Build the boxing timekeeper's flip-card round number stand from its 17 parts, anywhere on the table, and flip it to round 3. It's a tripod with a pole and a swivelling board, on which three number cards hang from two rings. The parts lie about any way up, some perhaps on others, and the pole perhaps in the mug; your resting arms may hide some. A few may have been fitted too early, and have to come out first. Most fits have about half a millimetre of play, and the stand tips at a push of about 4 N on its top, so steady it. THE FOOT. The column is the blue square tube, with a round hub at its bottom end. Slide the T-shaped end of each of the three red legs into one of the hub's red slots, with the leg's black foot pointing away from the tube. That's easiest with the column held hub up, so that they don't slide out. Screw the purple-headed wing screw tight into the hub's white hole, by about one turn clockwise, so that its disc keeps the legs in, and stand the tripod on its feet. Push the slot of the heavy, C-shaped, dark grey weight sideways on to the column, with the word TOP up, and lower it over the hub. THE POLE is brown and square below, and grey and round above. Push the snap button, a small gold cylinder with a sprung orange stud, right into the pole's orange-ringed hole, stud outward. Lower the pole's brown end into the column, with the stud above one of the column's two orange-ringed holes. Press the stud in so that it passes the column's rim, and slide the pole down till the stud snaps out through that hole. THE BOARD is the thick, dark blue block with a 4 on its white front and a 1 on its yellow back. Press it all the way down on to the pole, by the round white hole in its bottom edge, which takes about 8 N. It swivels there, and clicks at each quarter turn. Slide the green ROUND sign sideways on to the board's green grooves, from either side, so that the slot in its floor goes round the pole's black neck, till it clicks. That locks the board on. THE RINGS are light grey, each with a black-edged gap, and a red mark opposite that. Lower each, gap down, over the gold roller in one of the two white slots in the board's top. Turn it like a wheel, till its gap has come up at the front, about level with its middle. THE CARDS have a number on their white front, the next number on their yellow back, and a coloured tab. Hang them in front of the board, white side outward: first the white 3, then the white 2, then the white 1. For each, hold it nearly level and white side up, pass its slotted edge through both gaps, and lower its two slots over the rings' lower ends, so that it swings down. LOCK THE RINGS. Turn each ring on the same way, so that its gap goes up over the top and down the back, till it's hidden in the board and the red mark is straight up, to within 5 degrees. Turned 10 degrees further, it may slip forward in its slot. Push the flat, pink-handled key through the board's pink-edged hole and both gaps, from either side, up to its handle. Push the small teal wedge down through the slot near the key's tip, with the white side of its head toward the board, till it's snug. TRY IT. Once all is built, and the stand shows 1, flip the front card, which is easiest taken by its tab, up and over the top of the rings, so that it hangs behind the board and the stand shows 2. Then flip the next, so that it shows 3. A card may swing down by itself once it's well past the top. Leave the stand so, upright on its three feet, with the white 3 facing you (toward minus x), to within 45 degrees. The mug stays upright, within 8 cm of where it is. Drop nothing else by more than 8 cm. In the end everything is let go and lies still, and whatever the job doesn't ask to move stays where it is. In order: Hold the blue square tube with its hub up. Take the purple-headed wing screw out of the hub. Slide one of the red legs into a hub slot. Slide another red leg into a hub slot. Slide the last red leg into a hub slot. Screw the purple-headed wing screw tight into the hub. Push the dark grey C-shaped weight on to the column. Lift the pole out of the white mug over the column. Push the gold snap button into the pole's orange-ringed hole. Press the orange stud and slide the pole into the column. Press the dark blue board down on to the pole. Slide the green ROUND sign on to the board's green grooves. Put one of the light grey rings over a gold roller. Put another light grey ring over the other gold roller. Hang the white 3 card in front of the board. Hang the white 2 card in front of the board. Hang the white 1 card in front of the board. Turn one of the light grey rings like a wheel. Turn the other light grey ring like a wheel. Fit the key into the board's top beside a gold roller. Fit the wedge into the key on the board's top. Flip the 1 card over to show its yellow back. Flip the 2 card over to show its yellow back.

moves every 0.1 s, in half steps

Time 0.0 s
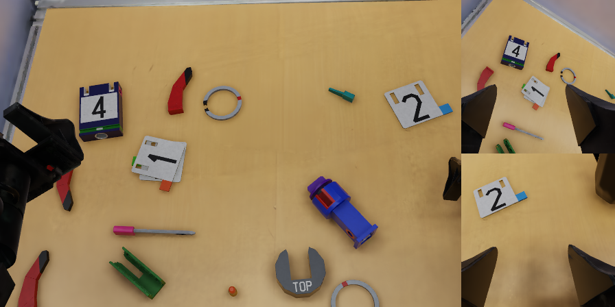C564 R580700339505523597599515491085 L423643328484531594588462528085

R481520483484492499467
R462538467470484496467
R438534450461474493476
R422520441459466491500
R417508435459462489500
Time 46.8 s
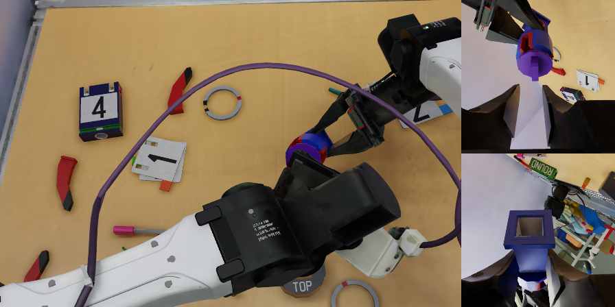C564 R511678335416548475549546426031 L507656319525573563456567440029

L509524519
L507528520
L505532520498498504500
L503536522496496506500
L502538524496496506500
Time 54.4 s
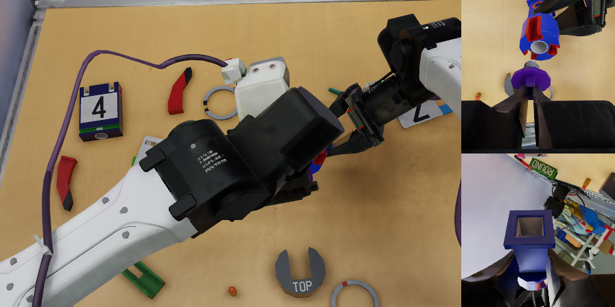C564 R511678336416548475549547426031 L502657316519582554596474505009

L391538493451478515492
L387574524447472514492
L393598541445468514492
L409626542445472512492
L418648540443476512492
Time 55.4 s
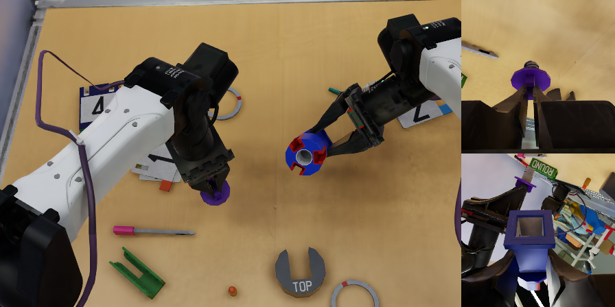C564 R511678336416548475549547426031 L472692328500600506590498544009

L476580500488496503492
L480556495492498503492
L478538496494498504492
L480526501496498504492
L478524501496498504492
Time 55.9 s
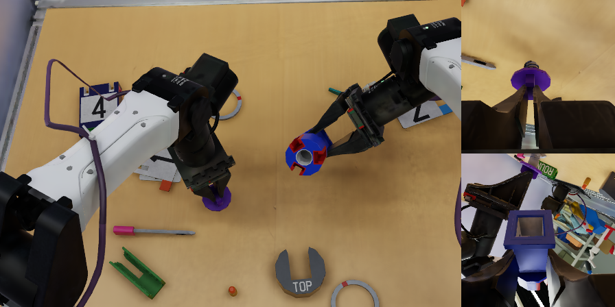C564 R511678335416548475549546426031 L472698328500600504590498544009

L478524497494498504492
L478522497494498504492
L480520495494498504492
L486516497494500504492
L492508497
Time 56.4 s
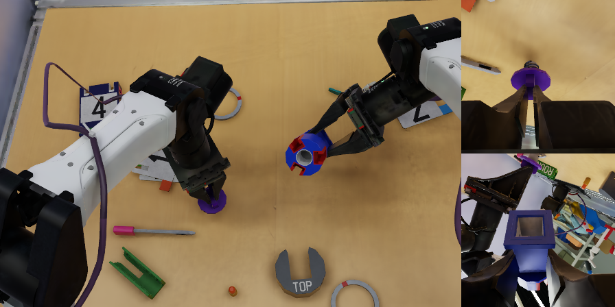C564 R511678335416548475549546426031 L470701328499600502589500545009

L498504498
hold
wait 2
L500504502502498498492
L502508504502498496492
L502514506502498494492
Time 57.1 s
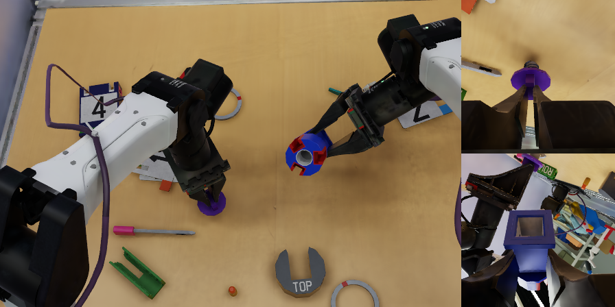C564 R511678335416548475549546426031 L470702327499600501589501545009

L505510508502498494492
L502510504
L502512498498500498492
L500512496
L502506498
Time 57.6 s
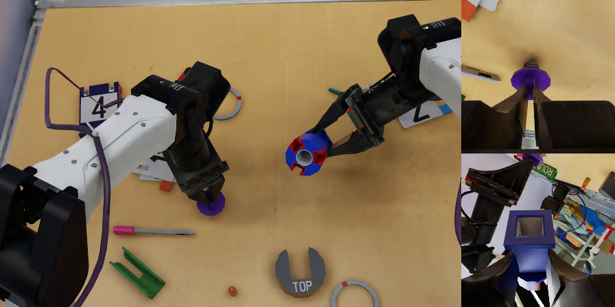C564 R511678335416548475549546426031 L469704328499600502589500545009

L502504498
L502504498
L502504498
L502504498
L502504498
L502504498
L502504498
L502504498
L502502498
L502502498
L502502498
L502502498
L502502498500500500518
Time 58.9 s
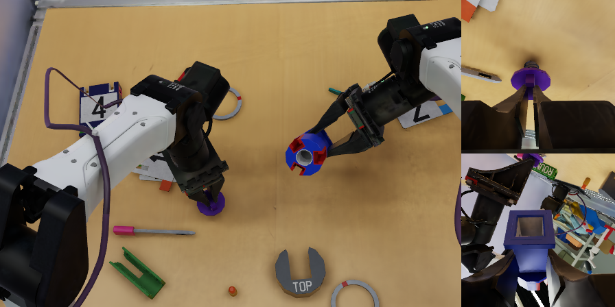C564 R511678335416548475549546426031 L469704328499600501589500545009

L502502498500500500518
L502502498500500500516
L500496500
L500492502
L500494502
L500494502
L500494502
L498494502
L498494502
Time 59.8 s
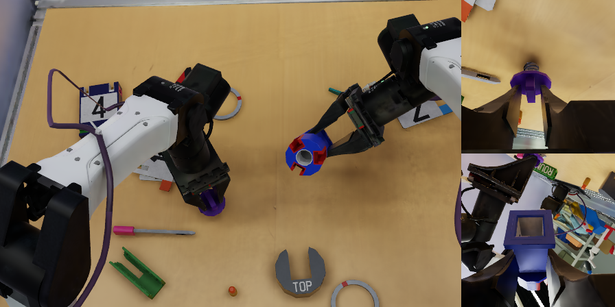C564 R511678335416548475549546426031 L470705327500600500589500545025

L498494502
L500494502
L500494502
L500494502
L500494502
L500494502
L498494502
L498494502
L500496502
hold
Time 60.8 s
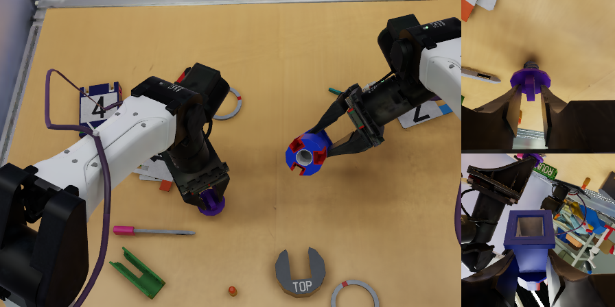C564 R511678335416548475549546426031 L469705328500600501589500545025

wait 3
L495478492496500502500
L491456483492500503500
L489432483492502503522
L491412487494506502522
L467398480498516500516
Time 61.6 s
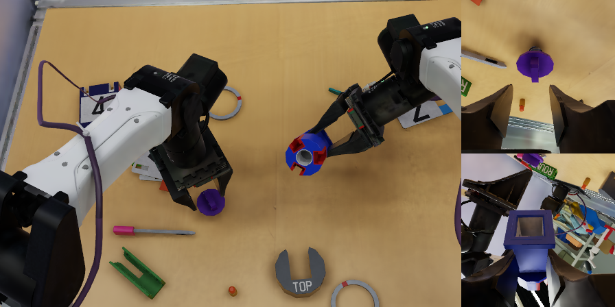C564 R511678335416548475549546426031 L469697326499600499589501545046

L438396466498526500500
L411416456496532502500
L401436457496534502500
L401460457496534502500
L429488461492528505500
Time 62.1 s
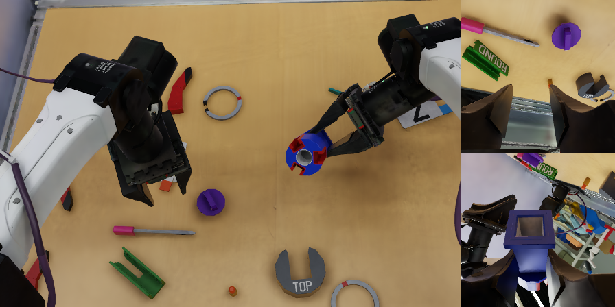C564 R511678335416548475549546426031 L455681321501600503594498533047

L429498461490528505500
L427500463492530505500
L413500458492530503500
L428498467494526502500
L428498467494528502500
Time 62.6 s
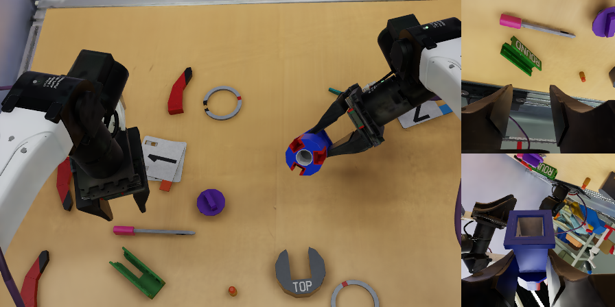C564 R511678335416548475549546426031 L441680316499600503598500521047

L427504465494530502500
L415510458492530503500
L430508467494526500500
L430508469496528500500
L428514469494530500500
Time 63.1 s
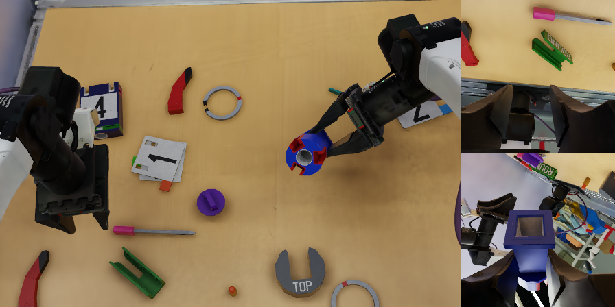C564 R511678335416548475549546426031 L427680309498600502599501510047

L415520464492532501500
L434516472494528500500
L434520476496530500500
L432524477498530500500
L418530473498530500500
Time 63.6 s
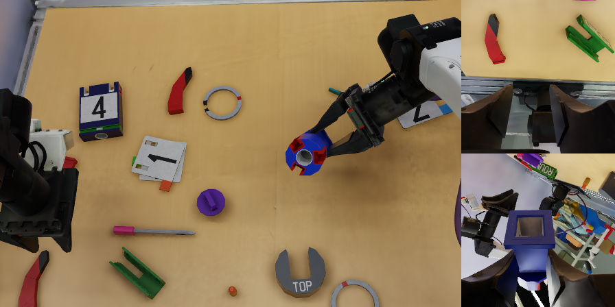C564 R511678335416548475549546426031 L413683303497600500600503499047

L433526481500524500500
L435532486500524500500
L435540486502524500500
L427548483500522500500
L441540488502518498500
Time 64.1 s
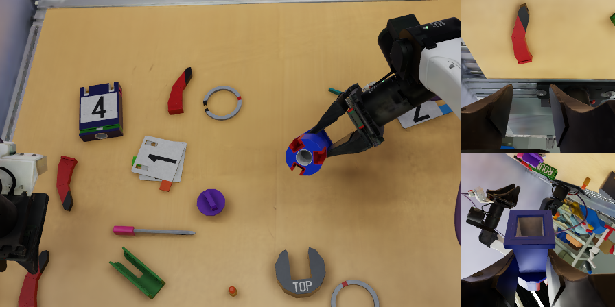C564 R511678335416548475549546426031 L400689297496600500600504492047

L456542495502516498500
L470546498502512498500
L476550496500508498500
L480546497500506496500
L482536501
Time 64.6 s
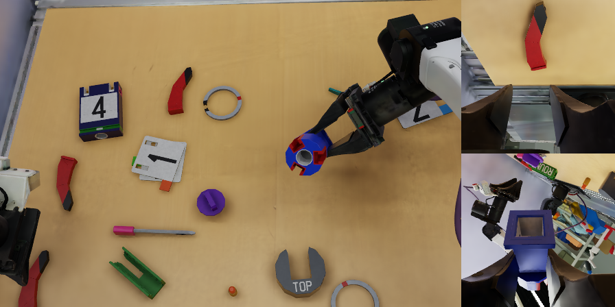C564 R511678335416548475549546426031 L394695295495600501599505489047

L490532501498502496500
L498532496496502494500
L503532492493502492500
L505534490491500493500
L505532490489500491500
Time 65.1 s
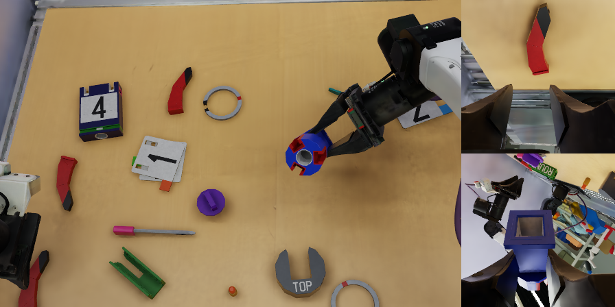C564 R511678335416548475549546426031 L394697294495600501599505489047

L505532490489500491500
L505526492491500493500
L504522494493500492500
L504518496496500494500
L502516498496500494500
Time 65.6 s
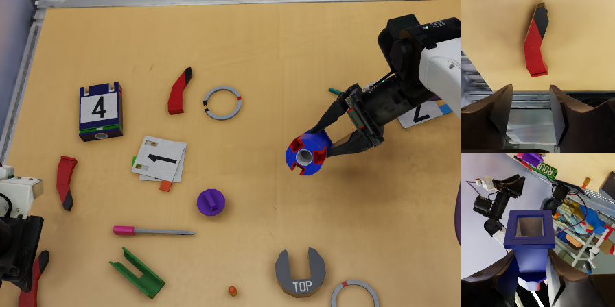C564 R511678335416548475549546426031 L394699294496600499599504489047

L502516496496500494500
L504514496494500494500
L504514496496500494500
L504510498496500494500
L504506498
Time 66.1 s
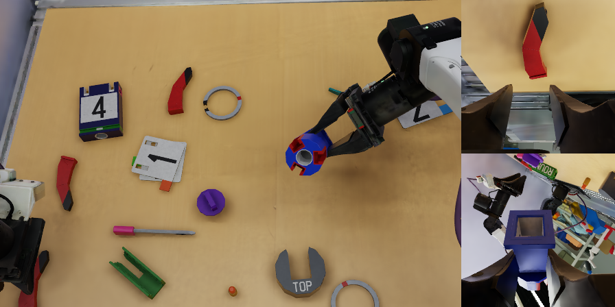C564 R511678335416548475549546426031 L394701293497600496599502490047

L502500502
hold
hold
hold
hold
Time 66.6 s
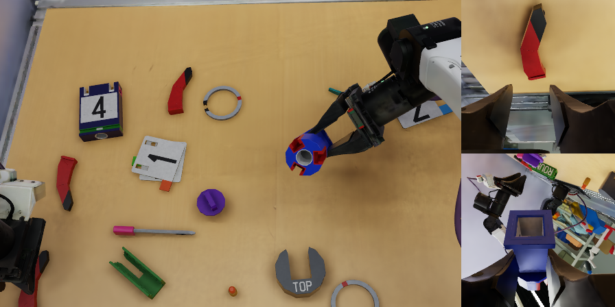C564 R511678335416548475549546426031 L395702293499600496599501490047

hold
L497516510504490500500
L495528516508484497500
L493536519508478497500
L497540512506482498500
L500536506504488500500
L502530502502494500500
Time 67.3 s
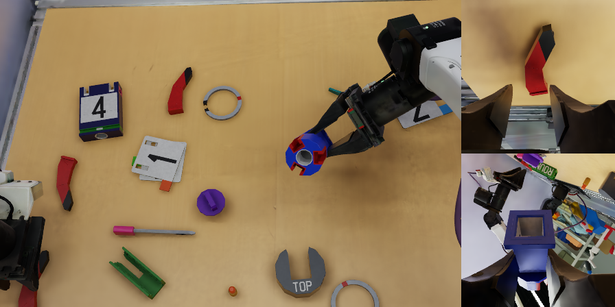C564 R511678335416548475549546426031 L393707295500600499600499496047

L502522500
L504520498500494500500
L506520494498494498500
L507520487496494498500
L509522487494494496500
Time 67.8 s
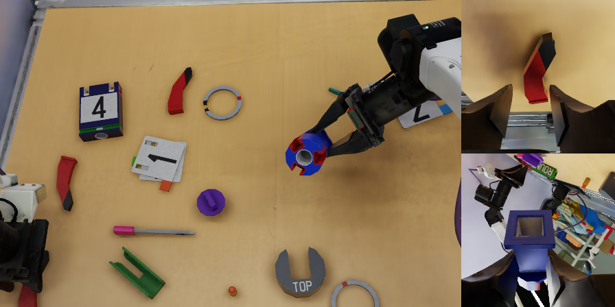C564 R511678335416548475549546426031 L394711295501600498600499496047

L507516489496496498500
L505510492
L506506494
L506504494
L506504494
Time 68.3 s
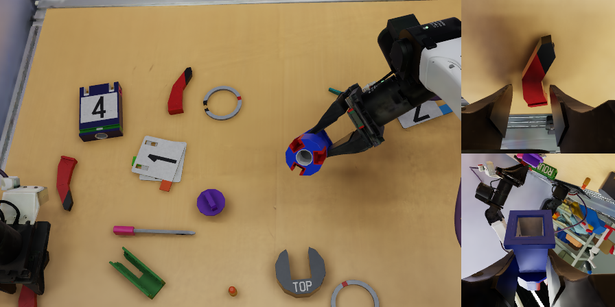C564 R511678335416548475549546426031 L394712295501600497600499496047

L506504494
L504502494
L502500496
hold
hold
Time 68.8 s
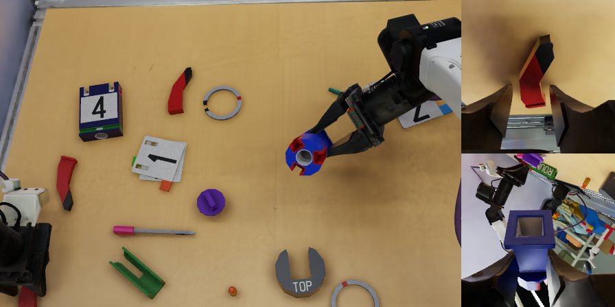C564 R511678335416548475549546426031 L394712294502600497600498497047

hold
L500498500500500500464
L500498500500500500464
L500498500500500500474
L500498500500500500487
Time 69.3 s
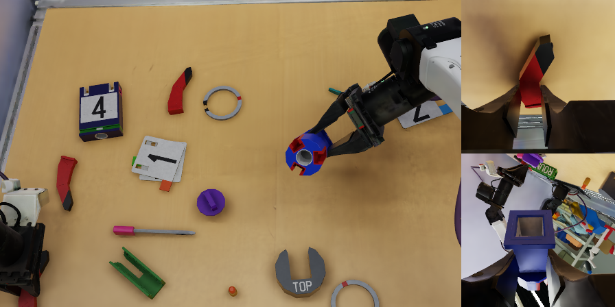C564 R511678335416548475549546426031 L394712294502600497600498498025

L500498500500500500487
L500498500500500500487
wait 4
L503476492496502498490
L509452481492504497490
L507434491494528498490
L501420512502552500490
L500434532506582504490
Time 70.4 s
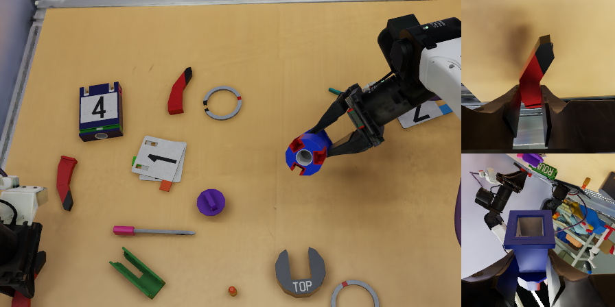C564 R511678335416548475549546426031 L395705293502600496599497488025

L505452540506604504490
L511472539502614506490
L509480540502618506490
L507484546505618508490
L507490548507618510490
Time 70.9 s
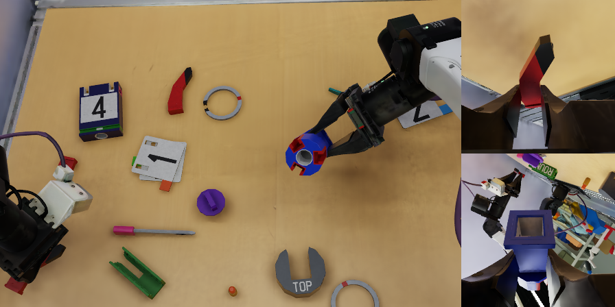C564 R511678335416548475549546426031 L399701299500600498573499432025

L509500547507614510490
L509510547507608510490
L509530540505588510490
L506544536507570510490
L504550526505544508490
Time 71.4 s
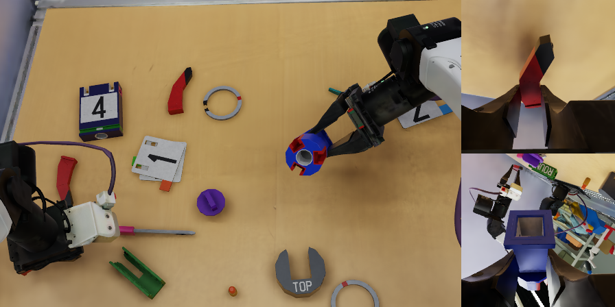C564 R511678335416548475549546426031 L402705304497600501530502404025

L499552518504526506490
L497542512500514504490
L498538504496510504490
L498524504496510504490
L498514506498508504490
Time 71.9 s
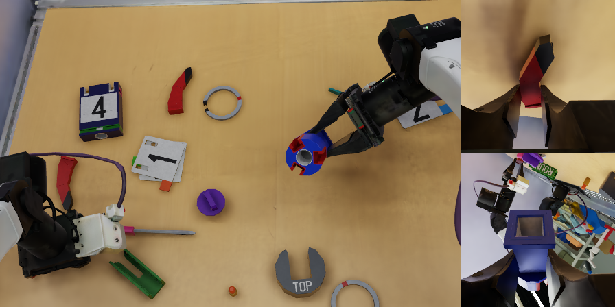C564 R511678335416548475549546426031 L402711304497600501525502403025

L499508508498508504490
L498508506498508504490
L498508506498508504490
L498508506498508504490
L500506504498508502490
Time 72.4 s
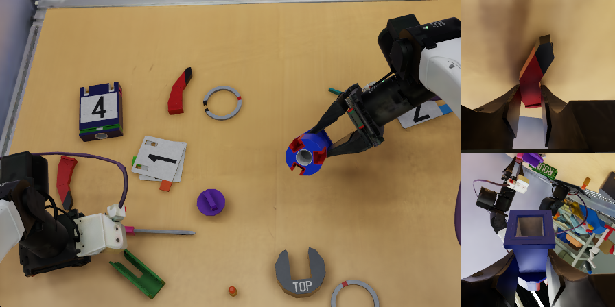C564 R511678335416548475549546426031 L402712305496600501523502403025

L500504502498506502490
hold
hold
hold
hold
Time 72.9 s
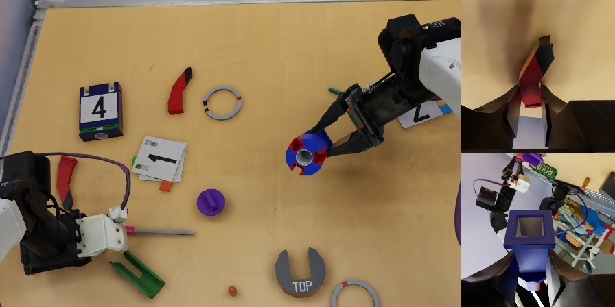C564 R511678335416548475549546426031 L402712305495600501521502402025

hold
hold
R485488515514506503490 L500502498500500500518
R470478530528512506490 L500502498500500500518
R459456539543516511490 L503480486494498498516
R451426539555520516490 L506456474488498497500
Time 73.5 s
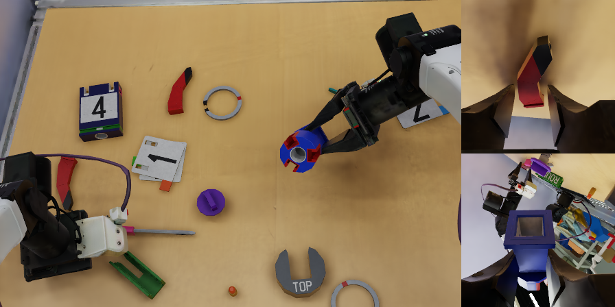C564 R508679338415549482545552427031 L402713304495600499521500402041

R446402536562518522490 L506428472488488499505
R446394534562520526490 L505404482494478502505
R450398533560518530490 L505390490503442510500
R454408533556518532490 L509386489505412516500
R456416531552514535490 L511404491507392520500
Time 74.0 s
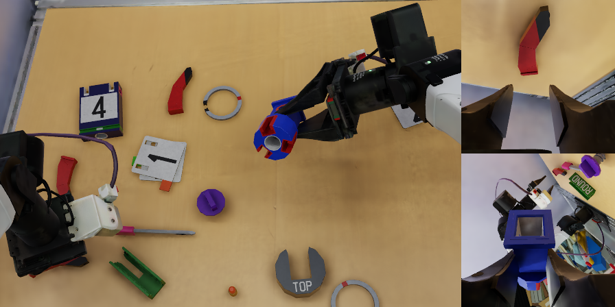C564 R500666341408539503530575441031 L403698304492600497541501409046

R458414527551512537490 L513420491509382521500
R463418521546510533490 L513442489509380521500
R467420512542506531490 L511454489511378521500
R476430508536504524490 L512460495516378523500
R482442503531504520490 L510462499520378525500
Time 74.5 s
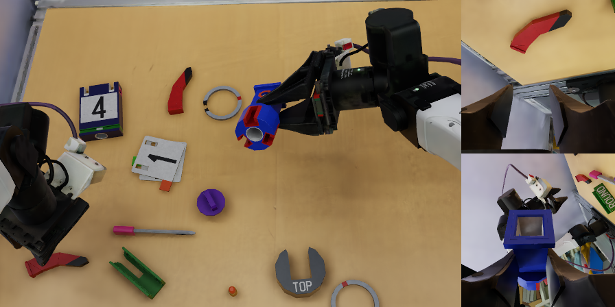C564 R494661343404526512517585451031 L405689304482598495587513453046

R490452499525502514490 L510466503524380526500
R494458496521502511490 L510470505526382526500
R494458496521502509490 L508474505528382528500
R496458496521502509490 L507476510532382528500
R496460496521502509490 L505480512534382530500
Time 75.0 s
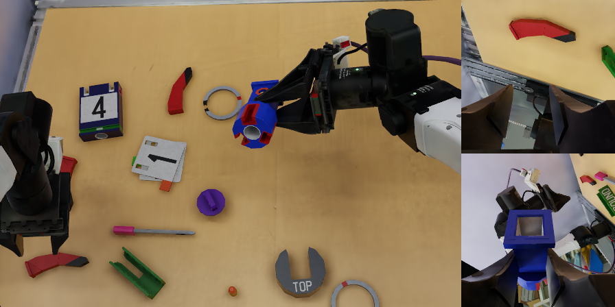C564 R493660344404523513515587453031 L407687304472596492594529517046

R496460496519502507490 L503482512538384531500
R496462498519502507490 L501484514540386531500
R498470502516502505490 L499486516544386533500
R498482504512502503490 L495490516546386533500
R500498506 L491492517550388535500
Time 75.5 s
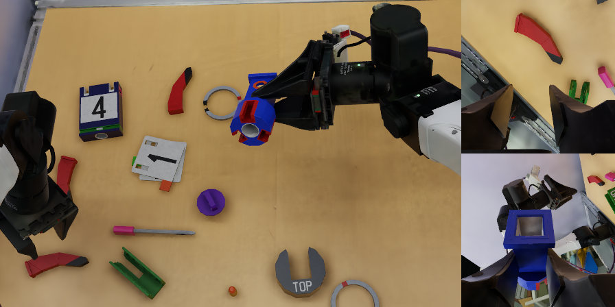C564 R493654343403519514512591460031 L409688306463592490559532574046

R500508506 L489498513552388535500
R500510506 L485504511556390534500
R500510506 L483512511560394534500
R500510506 L477516520564398534500
R500510504 L471532520558414530500
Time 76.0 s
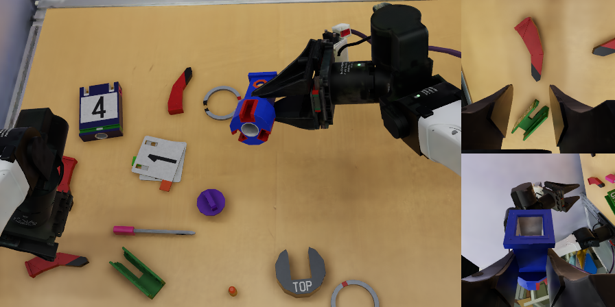C564 R493654343403519515512591461031 L408693307454588489502514599046

R500510504 L465546516552428527500
R500508502 L464548502531454520500
R500508502 L467540492517474513500
R500508502 L474514502513488509500
R500508502 L476500506511490509500
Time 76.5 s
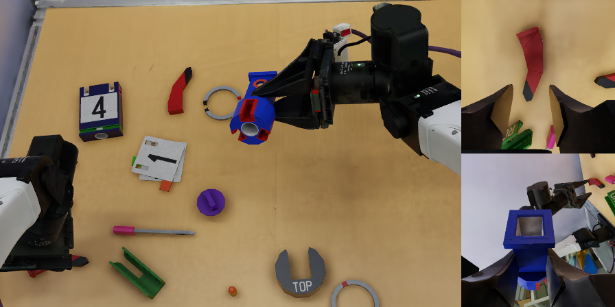C564 R493654343403519515512591461031 L406703305451586488482504598046

R500508502 L478490507509492509500
R500508502 L480488505507494508500
R500508502 L482488501507494508500
R500508502 L482488499505494508500
R500506502 L484488499505494508500
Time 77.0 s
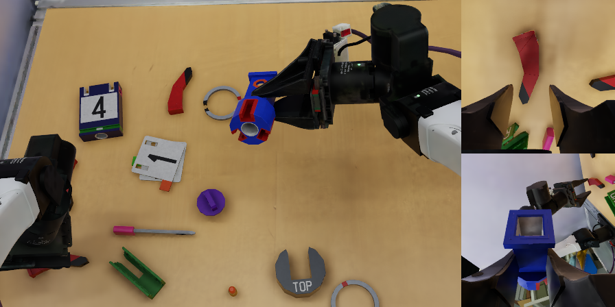C564 R493654343403519515512591461031 L405703306449585489481501598046

R500506502 L488490499504496506500
R500506500 L494492500
L498496498
hold
hold
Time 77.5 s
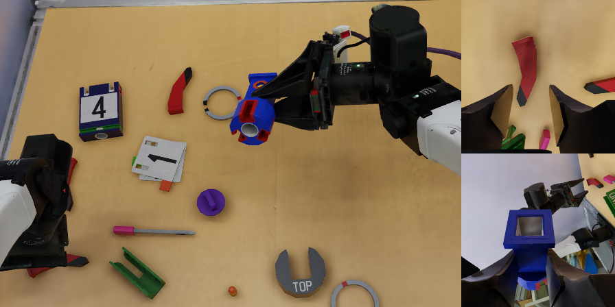C564 R492655343403519515512591460031 L404701306447584491479498598046

hold
L490516501500496498500
L480528501502494496500
L476534504502492496500
L482538505
L491536509
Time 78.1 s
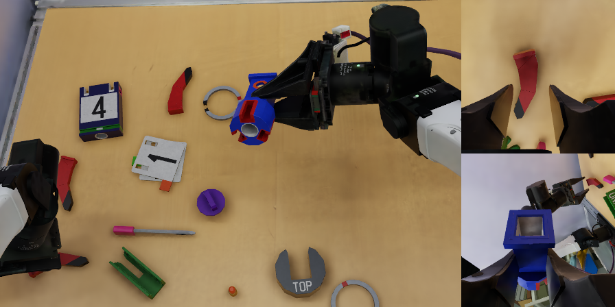C564 R492655343403519515512591460031 L400704305448585488473496596046

L494538506498506496500
L498530506498506496500
L500528504498506496500
L500526500496506496500
L500526496494504496500
